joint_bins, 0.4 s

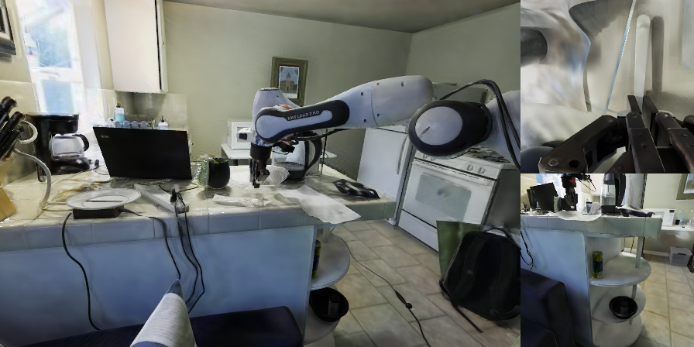R joints 10 57 12 -47 -18 114 -65, 812 216 33, 20 -2 -98, -98 6 -20, 10. Camera 44 669 337, 82 -50 -28, -51 -86 5

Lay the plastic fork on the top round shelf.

129 129 128 130 128 127 128 1
